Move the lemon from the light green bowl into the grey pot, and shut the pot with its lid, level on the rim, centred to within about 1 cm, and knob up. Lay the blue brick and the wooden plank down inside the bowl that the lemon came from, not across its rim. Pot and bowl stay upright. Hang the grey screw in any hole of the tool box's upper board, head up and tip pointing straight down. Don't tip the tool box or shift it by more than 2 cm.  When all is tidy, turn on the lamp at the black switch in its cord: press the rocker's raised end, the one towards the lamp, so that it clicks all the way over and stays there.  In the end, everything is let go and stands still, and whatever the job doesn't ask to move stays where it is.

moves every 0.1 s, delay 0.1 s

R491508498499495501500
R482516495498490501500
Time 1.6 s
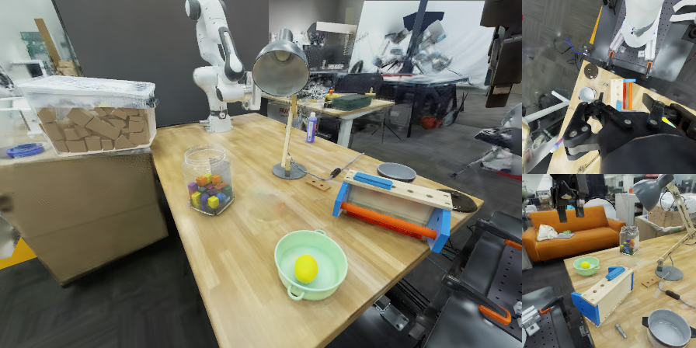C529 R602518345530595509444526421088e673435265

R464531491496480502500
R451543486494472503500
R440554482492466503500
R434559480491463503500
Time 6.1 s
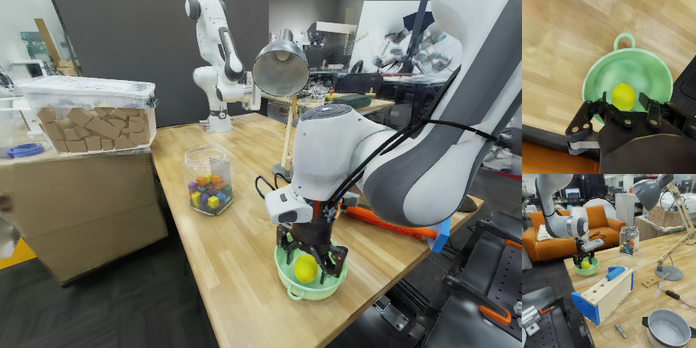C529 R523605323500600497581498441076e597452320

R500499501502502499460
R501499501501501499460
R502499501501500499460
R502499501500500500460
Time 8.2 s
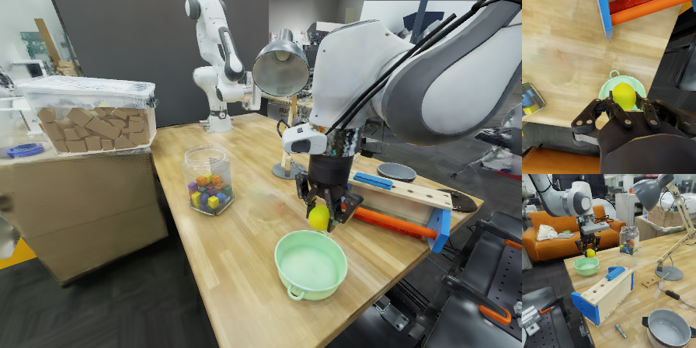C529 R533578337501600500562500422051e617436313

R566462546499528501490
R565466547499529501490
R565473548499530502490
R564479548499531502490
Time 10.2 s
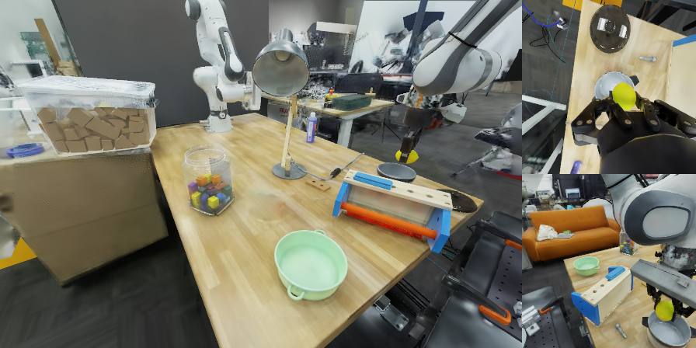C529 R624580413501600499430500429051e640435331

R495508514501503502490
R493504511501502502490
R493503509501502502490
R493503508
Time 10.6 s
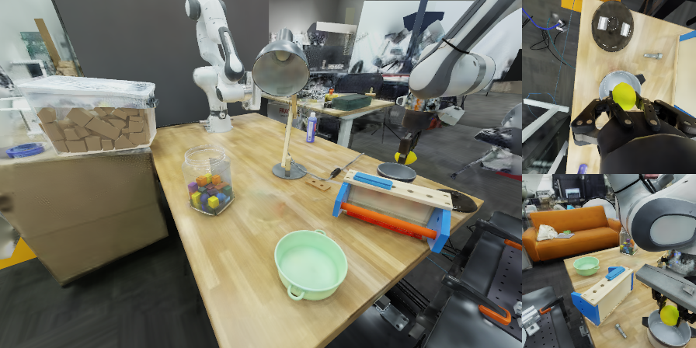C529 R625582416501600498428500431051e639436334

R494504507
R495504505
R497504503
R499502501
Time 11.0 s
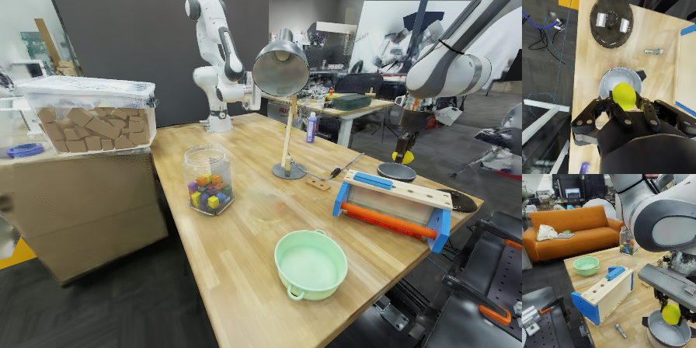C529 R623583418499600499426499433051e639437335

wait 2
R501498500
R501498500
R501498499
R501498499
R501499499
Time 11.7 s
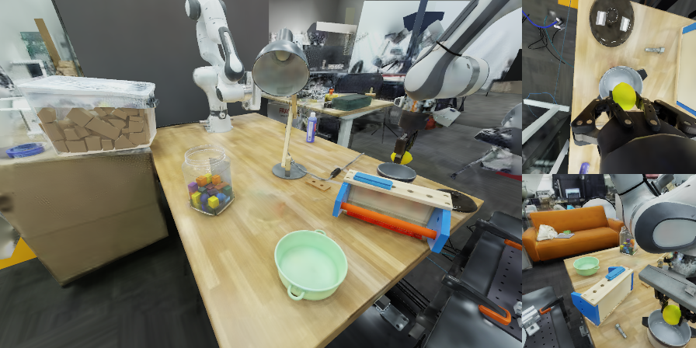C529 R623583418499600499426499432051e638438336

R501499499
R501499499
R501499499
R501499499
R501499499
R501499499
R501499499
R501499499
R500508499
R500517498
R499533498
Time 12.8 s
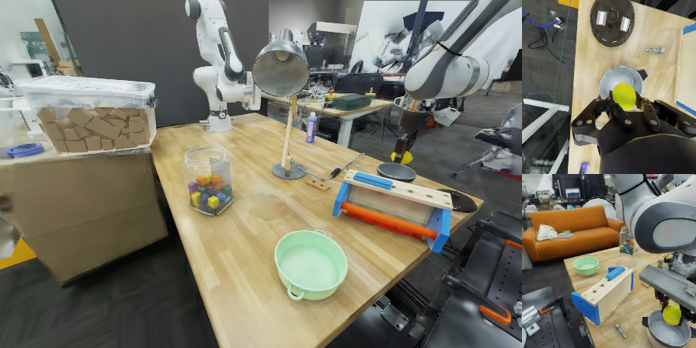C529 R623584418499600499427499432051e638438337

R498547499
R498552499
R498551500
R498543503
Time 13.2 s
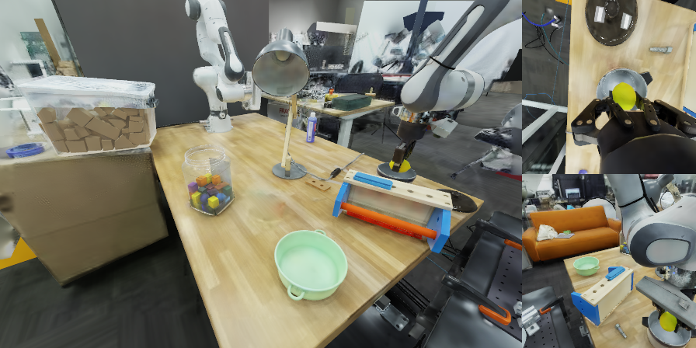C529 R623593417499600499427499432051e637441341

R497534505
R496523507
R496514507
R496509507
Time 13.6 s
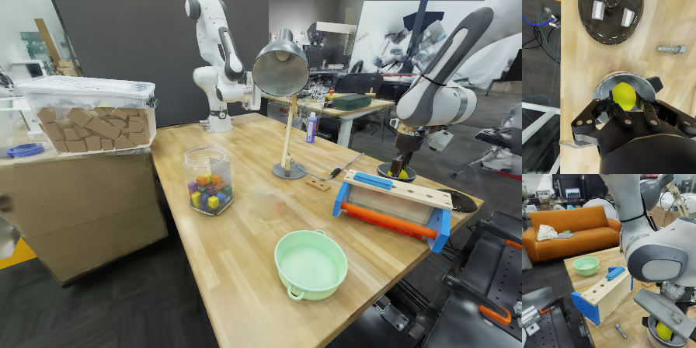C529 R624601416500600499427499432051e635446347

R497507506
R497506505
R497507504
R497507504
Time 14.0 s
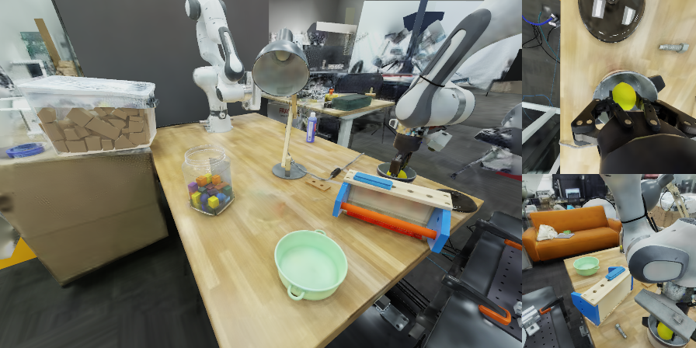C529 R623602417499600499427499432051e635447348

R498506503
R499504502
hold
hold
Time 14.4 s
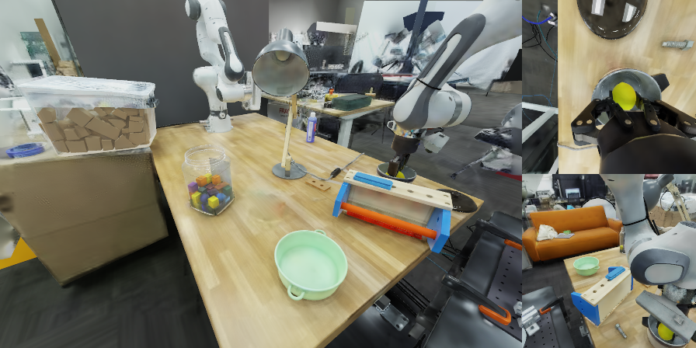C529 R623604418499600499427499432051e634448349

hold
R500498499
R500498499
R500498499
R500498499
R500498499
R500498499
R500498499
R500498499
R500498499
R500498499
R500498499
R501499498
R501499498
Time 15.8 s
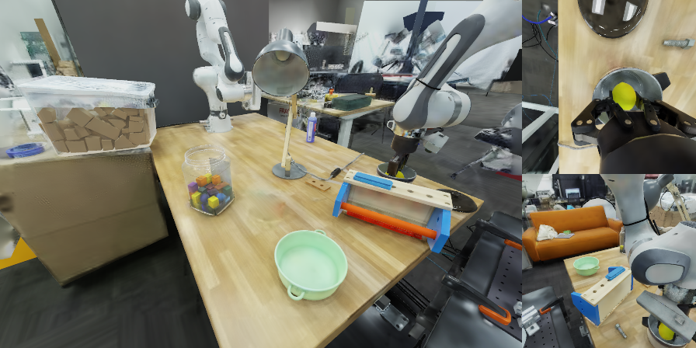C529 R622603418499600499427499432051e634448349

R501500498
R501500498
R501500497500500500514
R501500498500500500512
R501500498500500500512
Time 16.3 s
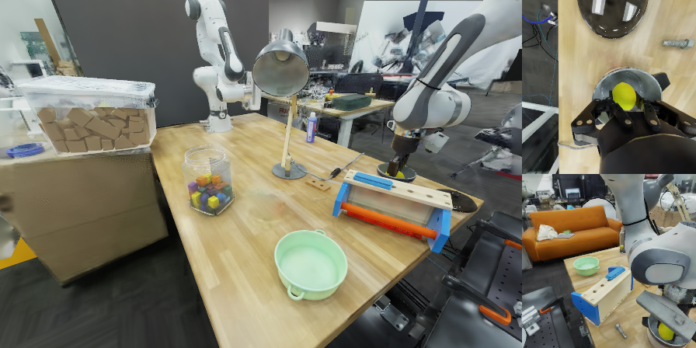C529 R623603418499600499427499432053e634448349

R500500500500500500506
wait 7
R500490501
R500479501
R501461499
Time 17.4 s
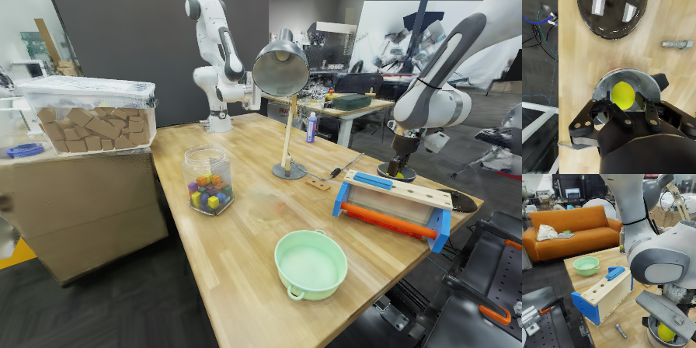C529 R622603418499600500427499432062e635447348

R503447496
R514446487498500498500
R523451478497501497500
R539469464495502495500
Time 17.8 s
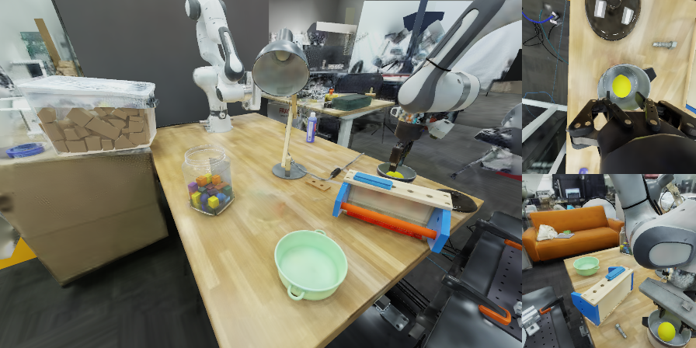C529 R623590419498600500426498432062e637441341

R551484454493503493500
R561496446492504492500
R566501443492505492500
R564502445492505492495
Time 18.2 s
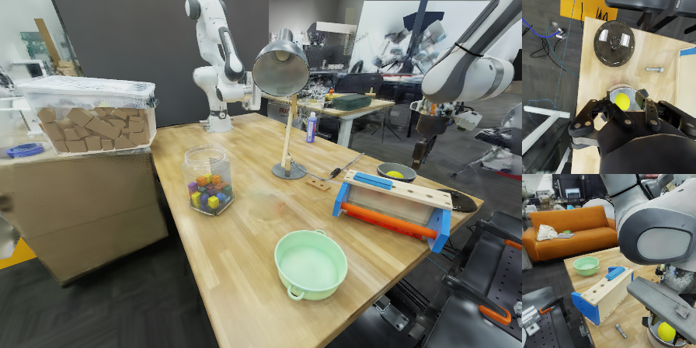C529 R637585408502600495425498434062e642435333

R561501448493506493495
R549498458494505494495
R539497466495505495500
R524496479497503496500
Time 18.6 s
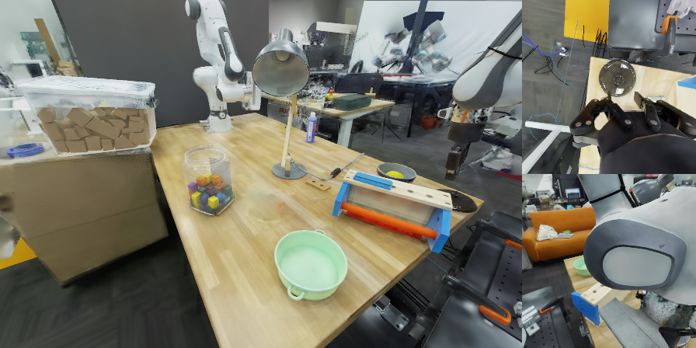C529 R654587394507599488423498437056e647433328

R513495488498502496500
R506495494499502497500
R503496497499502497500
R503496498499502497500
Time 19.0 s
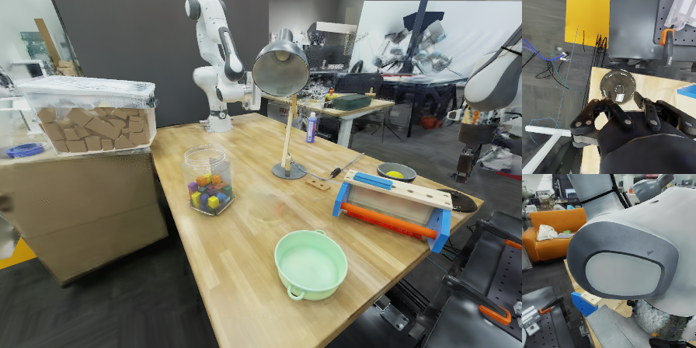C529 R658587390508599487422498437056e649432326

R504496498499502497500
R503496499
R502497500
hold
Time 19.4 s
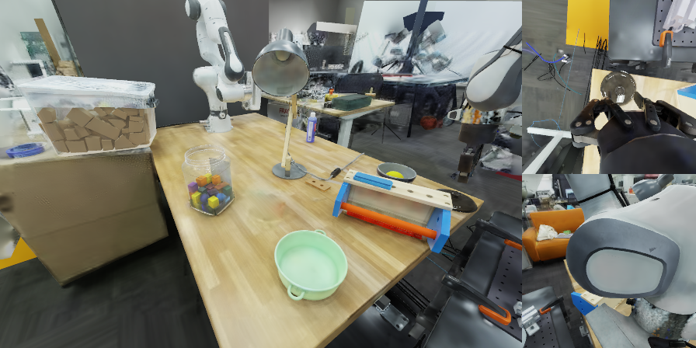C529 R659586390509599486421499438056e649432326

hold
hold
hold
hold
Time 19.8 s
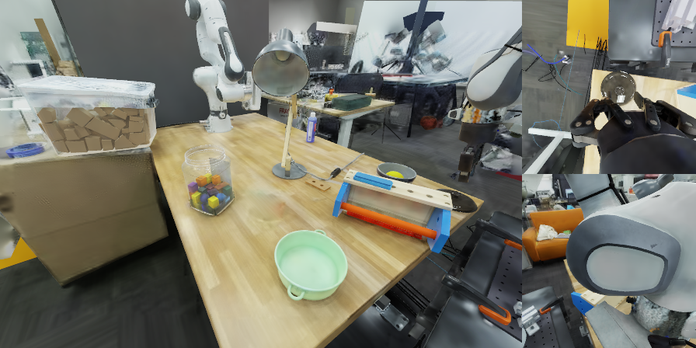C529 R659586390510599486421499439056e649431326

hold
R499512501
R497523501
R496536501
R495547503
R495547504
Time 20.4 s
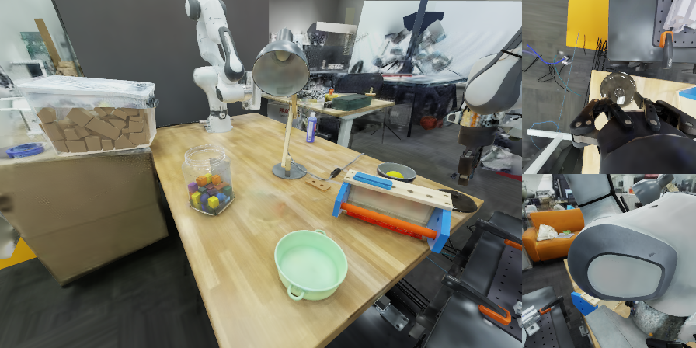C529 R659590389511598485421499438056e648433329

R496543505
R498531507
R499520508
R499512508
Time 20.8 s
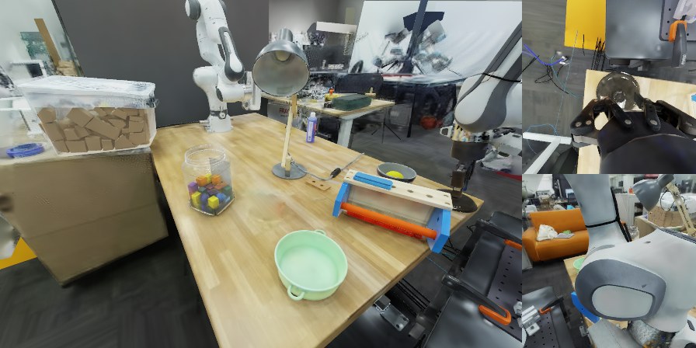C529 R658599388512598484421500439056e645437337

R499508508502500502500
R498507507502500503500
R499506505
R500505502501499502460
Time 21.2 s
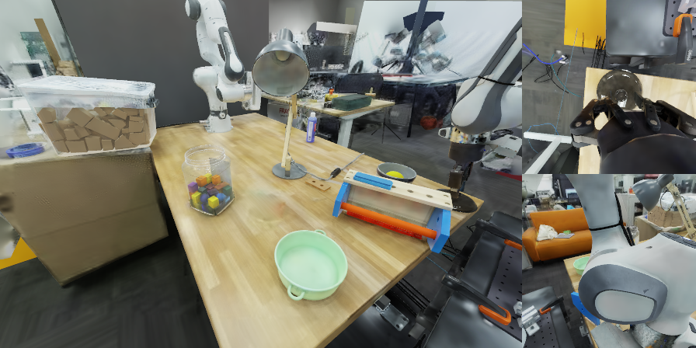C529 R658601390511598485421500439056e644439339

R501504501500499501460
R500502500500500500460
R499500500500500500460
R499499500500500500467
